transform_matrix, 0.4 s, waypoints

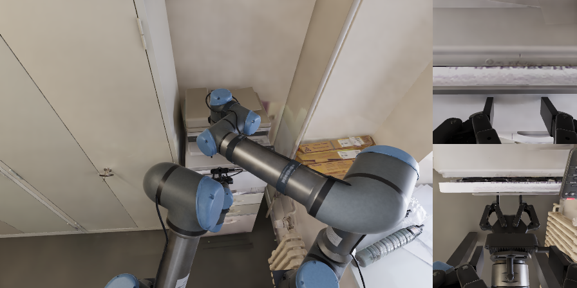R 490 -29 290, 0 0 -100, 5 -100 0, 70. L 532 -26 52, 78 3 -62, 5 -100 1, 52. Camera -106 16 983, 69 -3 -72, -5 -100 0
right matrix: 0.999 0.052 0.000 0.490 0.052 -0.999 0.003 -0.029 0.000 -0.003 -1.000 0.290; gripper: 0.070
left matrix: 0.619 0.048 0.784 0.532 0.035 -0.999 0.033 -0.026 0.784 0.007 -0.620 0.052; gripper: 0.052

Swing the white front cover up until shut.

right matrix: 0.999 0.053 0.000 0.490 0.053 -0.999 0.003 -0.029 0.000 -0.003 -1.000 0.290
left matrix: 0.621 0.048 0.783 0.538 0.035 -0.999 0.033 -0.026 0.783 0.007 -0.622 0.052; gripper: 0.053
